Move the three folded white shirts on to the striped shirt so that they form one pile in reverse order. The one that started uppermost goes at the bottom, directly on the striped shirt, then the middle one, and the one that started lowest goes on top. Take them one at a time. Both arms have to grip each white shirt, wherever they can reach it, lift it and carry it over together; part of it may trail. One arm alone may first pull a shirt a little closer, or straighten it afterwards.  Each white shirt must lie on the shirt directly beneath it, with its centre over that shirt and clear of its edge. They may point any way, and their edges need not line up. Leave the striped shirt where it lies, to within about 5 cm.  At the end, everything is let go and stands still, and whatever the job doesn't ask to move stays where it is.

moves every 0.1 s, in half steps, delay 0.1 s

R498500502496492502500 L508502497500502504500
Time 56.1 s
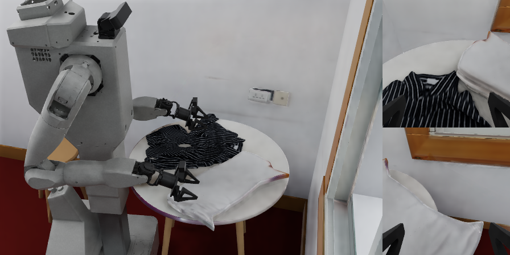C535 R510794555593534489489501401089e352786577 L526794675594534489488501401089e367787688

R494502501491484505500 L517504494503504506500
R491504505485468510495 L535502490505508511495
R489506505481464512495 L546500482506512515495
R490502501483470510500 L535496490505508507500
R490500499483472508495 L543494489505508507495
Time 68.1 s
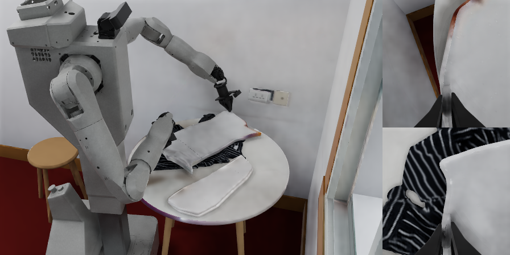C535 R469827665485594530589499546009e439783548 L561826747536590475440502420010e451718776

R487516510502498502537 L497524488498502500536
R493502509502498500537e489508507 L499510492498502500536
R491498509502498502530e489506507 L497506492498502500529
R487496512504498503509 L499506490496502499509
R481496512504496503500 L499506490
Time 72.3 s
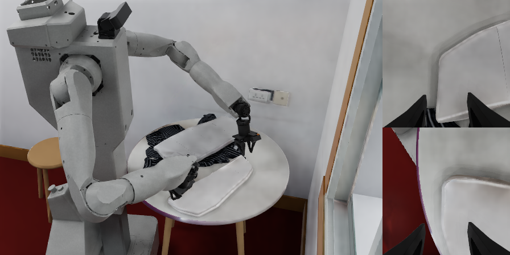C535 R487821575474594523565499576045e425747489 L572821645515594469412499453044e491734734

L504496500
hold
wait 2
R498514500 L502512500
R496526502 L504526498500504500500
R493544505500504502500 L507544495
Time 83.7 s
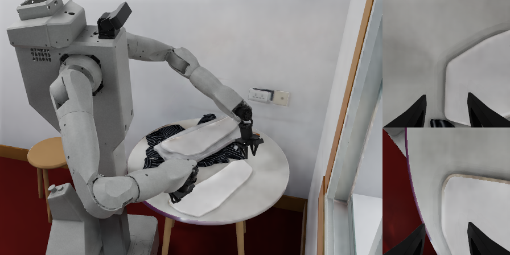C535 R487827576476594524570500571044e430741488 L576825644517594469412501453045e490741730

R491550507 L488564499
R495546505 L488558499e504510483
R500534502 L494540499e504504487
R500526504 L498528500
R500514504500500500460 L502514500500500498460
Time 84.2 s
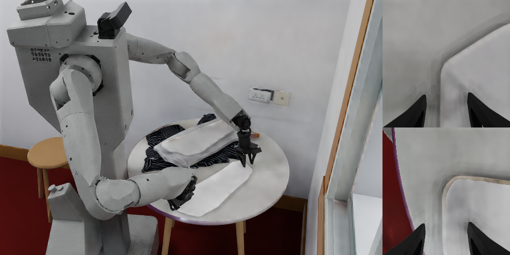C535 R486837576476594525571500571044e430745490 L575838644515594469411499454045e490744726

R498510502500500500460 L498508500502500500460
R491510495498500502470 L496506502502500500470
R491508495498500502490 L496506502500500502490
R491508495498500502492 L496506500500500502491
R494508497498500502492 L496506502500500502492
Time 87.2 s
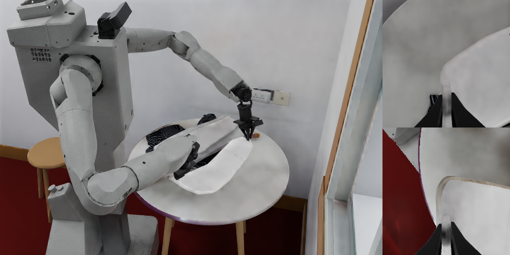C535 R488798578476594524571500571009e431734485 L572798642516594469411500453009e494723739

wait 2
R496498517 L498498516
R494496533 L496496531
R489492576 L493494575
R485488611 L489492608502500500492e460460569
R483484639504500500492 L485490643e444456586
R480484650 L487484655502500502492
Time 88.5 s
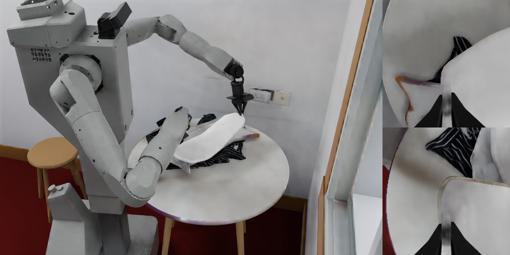C535 R481793625475594525571500570009e455750510 L568790689516593468410500456009e473711765

R477502692e592536658 L469532657
R476520694e579540666 L474542652
R476536694500504498492e564544673 L482548647
R477568656e534548641 L489580606e475530507
R477594620e506554610 L493610571e495548491
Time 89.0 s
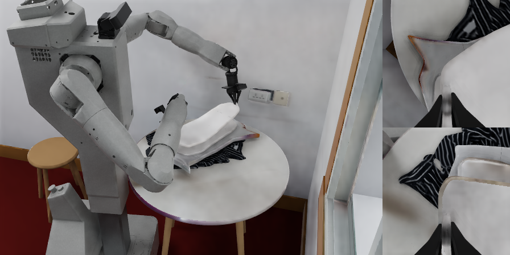C535 R477795653476594526571499570009e468757533 L564796720516593467410500457010e460710774

R479604573e482552569 L492624533e512556480
R471592526 L492628513e519556473
R475564495499500506492 L492606499
R489554493 L500574496
R494544497 L508542497
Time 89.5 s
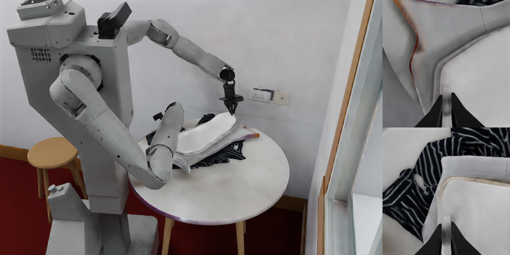C535 R474815665476594525573500569009e466765545 L563819728515594469410500457009e461719771

R494536499 L504536500
R490524497500500500537 L500524498500500502537
R490514497500500502537 L496518502500500502537
R492508499498500502530 L496510499500500502529
R496506500500500500509 L493510495500500502509
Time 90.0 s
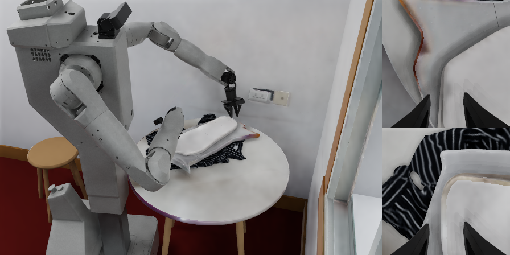C535 R474820664477594525573500568036e463767545 L565823729516594469410501457036e463721769

R496502502 L493508495
R498504502 L493508495
R498504502 L495506495
L496506497
L496504499
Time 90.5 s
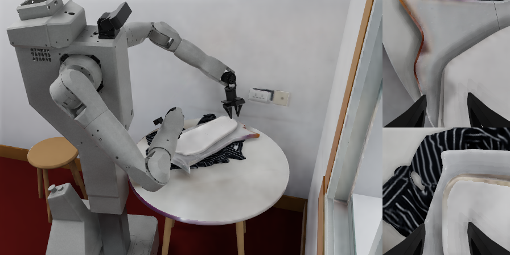C535 R474820664477594525573500568045e463767544 L565823729516594469410501457044e463721769

L496504500
hold
R500484500 L500486500
R500468500 L500468500
R500432484 L502430502
R502406466 L505398507
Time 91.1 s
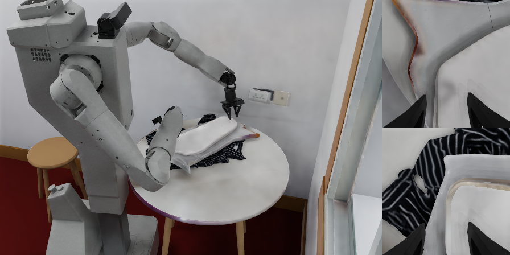C535 R472818664476594525573500569045e463766543 L563822727514594469410499457044e463720769

R508412416 L512398513
R509438376 L513416510
R499466349e451458365 L505446505
R492476340e436456359 L498464502
R493476360e438454375 L500472502
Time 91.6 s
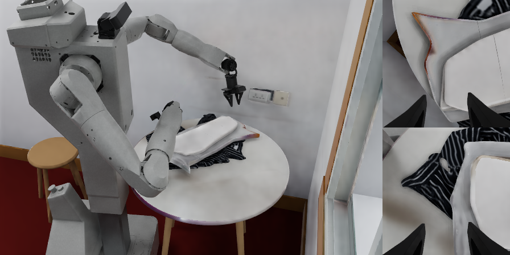C535 R472802645477594526573499569045e462758526 L565803728516594469410501457044e459713774

R492474374e442452388 L502474504
R494482404e455460417 L505476505
R500490434e469470445 L503482506
R504494469 L502488504
R505494495 L502492504
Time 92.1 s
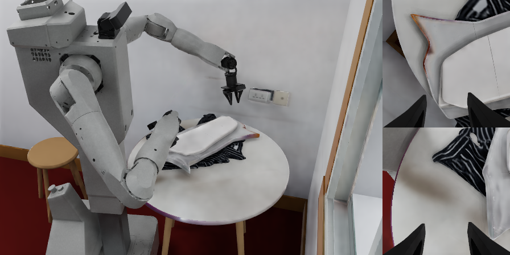C535 R471800624476594525573501568045e452751507 L564800728515594469410500457044e458712774

R502494502 L502492504
R502494502 L502492504
R504494501 L502492504
R504494501 L502496502
R504496500
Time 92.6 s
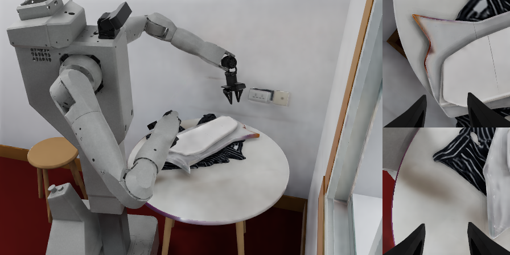C535 R471799624476594525573501568045e452750507 L565799729515594469410501457044e458712774

hold
hold
hold
hold
hold
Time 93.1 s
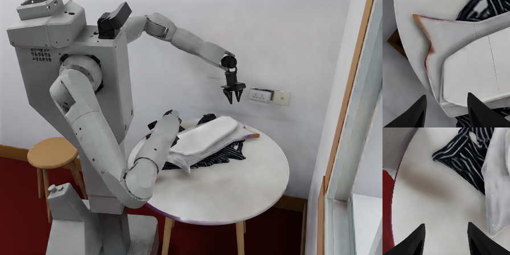C535 R471799624476594525573500568045e452750507 L565799729516594469410501457044e458712774

hold
hold
hold
hold
hold
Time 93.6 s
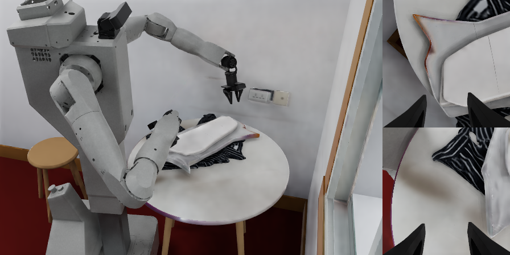C535 R471799624476594525573500568045e452750507 L565799729516594469410501457044e458712774

hold
hold
hold
hold
hold
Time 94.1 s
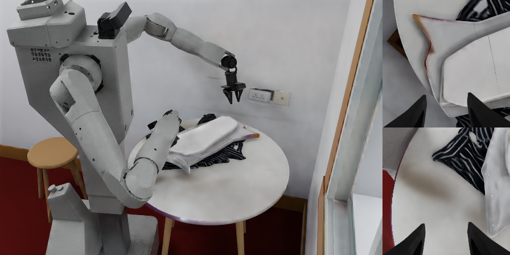C535 R471799624476594525573500568045e452750507 L565799729516594469410501457044e458712774

done
